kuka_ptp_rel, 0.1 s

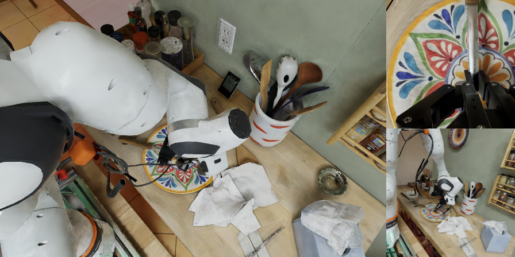R joints -15 2 6 -150 31 133 26, 358 9 38, -20 40 -89, 88 47 1, 13. Camera 157 -259 824, 34 35 -87, 73 -69 1

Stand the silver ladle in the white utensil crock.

PTP_REL {A1 -0.30, A2 -1.88, A3 0.63, A4 -0.51, A5 -1.46, A6 0.12, A7 1.80}
GRIP(0.3)
